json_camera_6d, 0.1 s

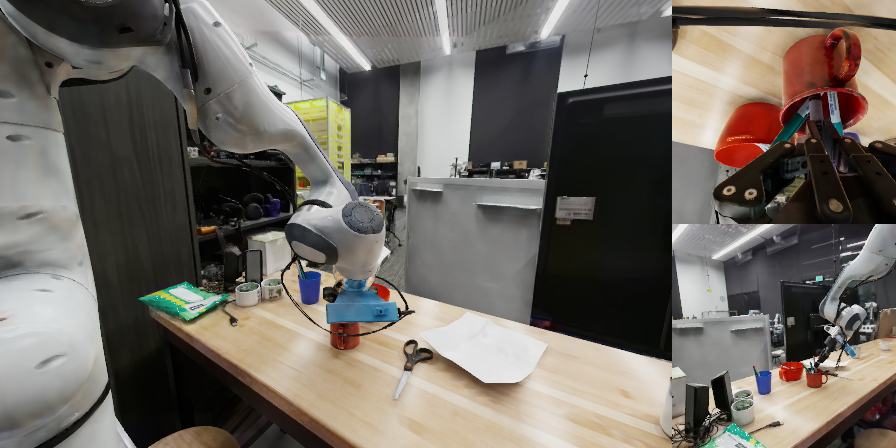R 32 212 684, -3 66 75, -100 0 -4, 11. Camera 447, -1 -98 -19
{"arm": {"position": [0.032, 0.212, 0.684], "rotation": [0.031, 0.749, -0.661, -0.999, 0.005, -0.041], "gripper": 0.011}}

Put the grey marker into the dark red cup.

{"arm": {"position": [0.032, 0.219, 0.683], "rotation": [0.039, 0.751, -0.660, -0.999, 0.015, -0.042], "gripper": 0.003}}
